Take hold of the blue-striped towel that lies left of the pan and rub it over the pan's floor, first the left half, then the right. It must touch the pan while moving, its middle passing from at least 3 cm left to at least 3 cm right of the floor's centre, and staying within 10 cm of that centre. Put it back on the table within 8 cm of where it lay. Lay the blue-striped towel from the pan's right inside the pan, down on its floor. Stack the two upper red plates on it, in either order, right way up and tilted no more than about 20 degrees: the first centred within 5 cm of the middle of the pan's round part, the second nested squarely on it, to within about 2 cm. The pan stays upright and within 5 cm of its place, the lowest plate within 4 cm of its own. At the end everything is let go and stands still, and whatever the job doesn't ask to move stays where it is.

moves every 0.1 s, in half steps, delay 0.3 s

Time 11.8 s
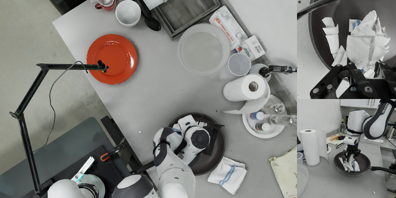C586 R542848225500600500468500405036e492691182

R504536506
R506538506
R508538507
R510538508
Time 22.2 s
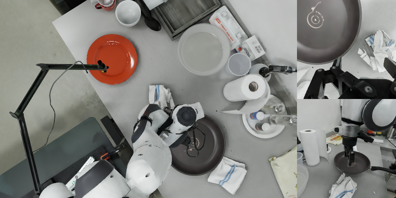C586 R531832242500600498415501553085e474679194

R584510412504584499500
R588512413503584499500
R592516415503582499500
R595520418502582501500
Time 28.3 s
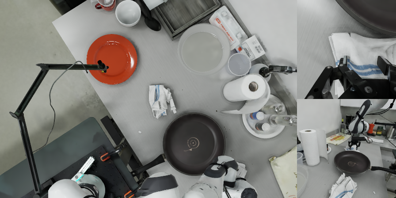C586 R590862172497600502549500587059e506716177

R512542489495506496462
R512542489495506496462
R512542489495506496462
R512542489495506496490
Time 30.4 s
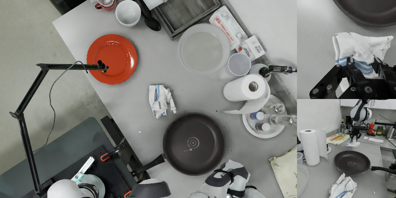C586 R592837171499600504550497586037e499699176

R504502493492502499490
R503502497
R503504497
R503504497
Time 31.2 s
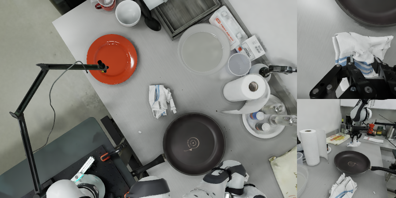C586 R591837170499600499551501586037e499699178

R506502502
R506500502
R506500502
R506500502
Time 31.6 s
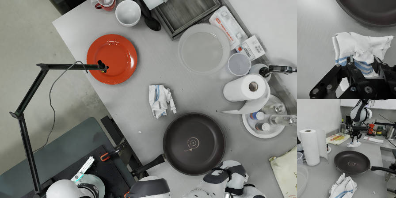C586 R591837170499600499551501586037e499699178

R506500502
R506500502
R504502501
hold
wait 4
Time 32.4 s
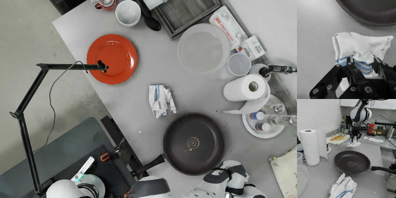C586 R591837170499600499551501586037e499699178

hold
R494486513
R488474523
R465448560
R444424593
R415430628
R392442645
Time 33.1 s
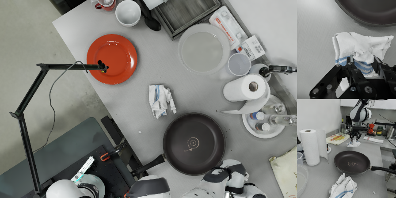C586 R592836172500600499550501586037e497698180

R378464649
R375480646
R377490640
R382492638
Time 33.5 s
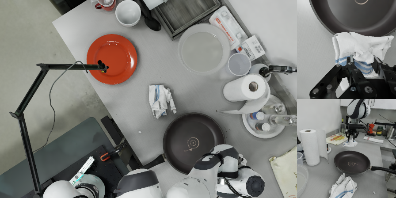C586 R583829195500600500550500587037e491692186

R388498631
R394504627
R420538587
R444570549
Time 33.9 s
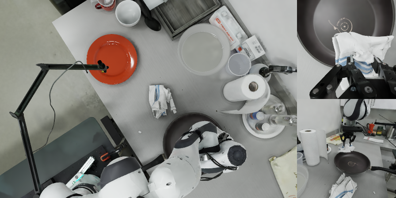C586 R567830219500600499550501587037e483688196

R456580485
R459580440500506500490
R451568414501506503490
R443554405503506503490
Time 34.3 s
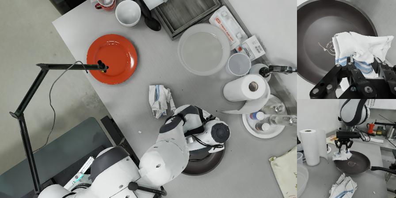C586 R557837233500600499549501587037e481689201

R442550409
R440552415
R444554427
R448554434
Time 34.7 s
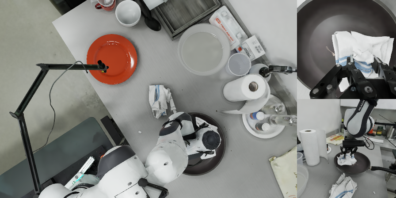C586 R552848220500600498551502586037e485693200

R456544447
R462536456
R472520470502500501540
R473514474501500503540
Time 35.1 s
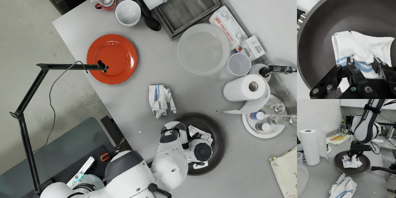C586 R546857211500600499551501586037e488695197

R474510477501502504540
R480506483501502503539
R485502487501502503530
R487500489502500501522
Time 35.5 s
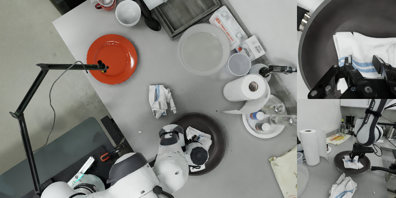C586 R544859208500600499551501586054e490697196

R488500492502500501513
R492498493502500501505
R495496496
R499496497
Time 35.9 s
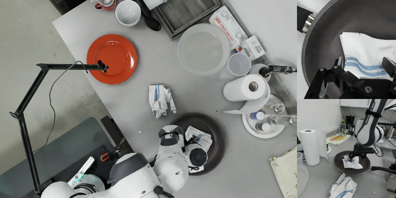C586 R543860207500600500551501586085e491697195

R500494500
R499494502
R499494502
R499494502
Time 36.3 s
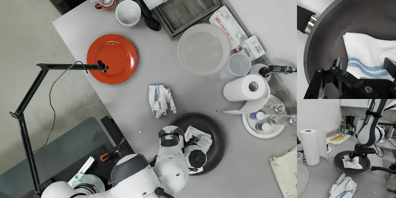C586 R542860207499600500551500586085e491697195

R500496500
R498496499
hold
hold
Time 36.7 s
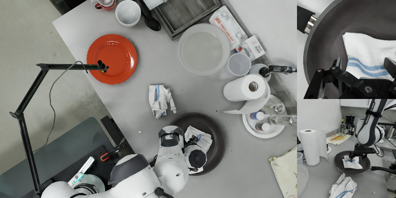C586 R542859207500600500551500586085e491697194

hold
hold
hold
hold
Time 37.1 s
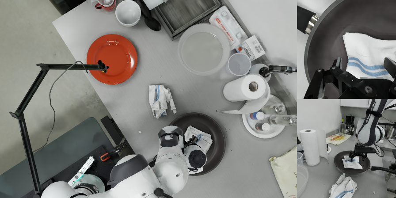C586 R542859207500600500551500586085e490696194

R500484500
R500466500
R500416500
R498372499
R485336506501492503500
R469314517508484503500
R442342535518464504460
R419378547528446503460
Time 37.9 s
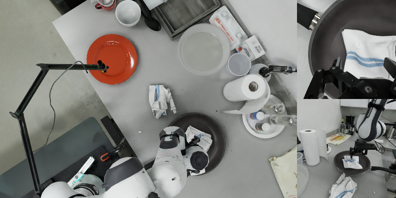C586 R544847207501600501551499586085e484687191

R406426555535434503460
R405462557539430504460
R409484558539428503461
R415494564539428503470
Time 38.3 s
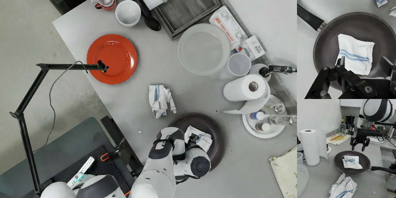C586 R536826216499599514531487594063e472673183

R417496571542428501480
R415494577544428502489
R404494590547430503500
R394496602550434502500
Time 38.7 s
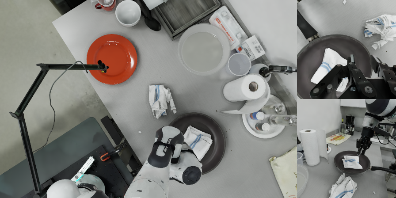C586 R522824225489594532496468595026e469670177

R383500615551450505500
R375504623551464506500
R371506626545486511500
R371508626542504514500
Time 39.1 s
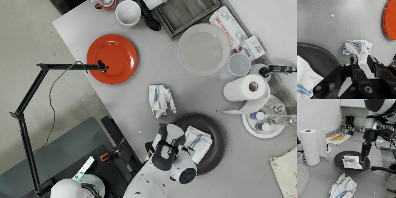C586 R505822239475584547466446577024e470670176

R371510628540516518500
R371512626538522519500
R380536624535522520500
R385562622533522520500
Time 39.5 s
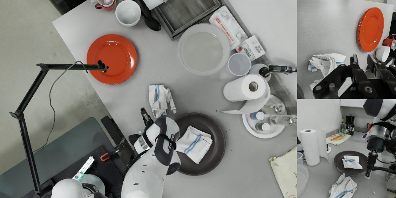C586 R487822255469572562465431564024e473673178

R409608609526518517500
R432650597518514515500
R465672573509510510500
R484682554504506508500
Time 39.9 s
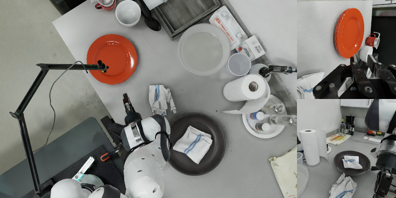C586 R465825274472555579479417551024e483683184

R495654534501504504500
R500622525
R503582518
R503552511
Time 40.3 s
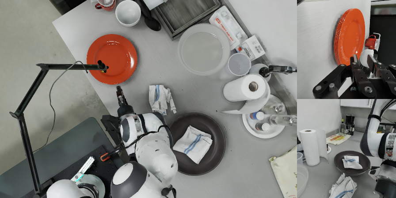C586 R460844282473550582483413547024e494702194

R501534509
R499526504
R497526501
R496526501
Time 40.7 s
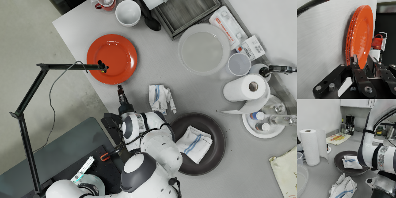C586 R461851284474549583484413546024e498711197

R496524501
R495518503
R497510501
hold
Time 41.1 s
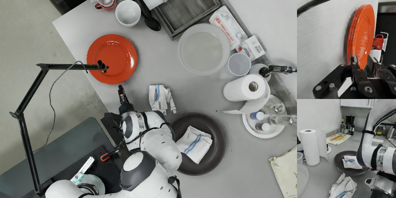C586 R461853284473550582482414547024e498712198

hold
R504496499
R503496499
R500496500
